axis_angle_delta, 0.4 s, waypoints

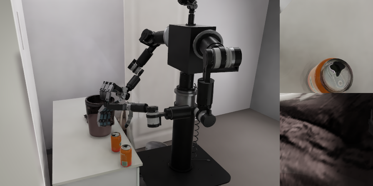R 480 -157 222, 35 49 -80, -91 -1 -41, 12, tips -113 -68 128, -102 -103 126, -66 -105 120, -46 -125 113. L 499 99 175, 7 26 -96, 96 -28 0, 98, tips -109 48 141, -146 158 134, -121 179 134, -95 198 126. Base. Camera 790 1320 842, -31 -89 -34, -94 33 0

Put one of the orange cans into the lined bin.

right position: 0.0 0.0 0.0; gripper: 1.1; thumb: 0.0 0.1 0.0; index: 0.0 0.0 0.0; middle: 0.0 0.0 0.0; ring: 0.0 -0.1 0.0
left position: 1.5 1.1 -6.2; rotation: 0.18 0.55 -0.82 0.5; gripper: 9.1; thumb: 0.0 0.1 0.0; index: 0.4 -0.5 0.2; middle: 0.4 -0.4 0.1; ring: 0.3 -0.4 0.1
base: 0.0 0.0 0.0
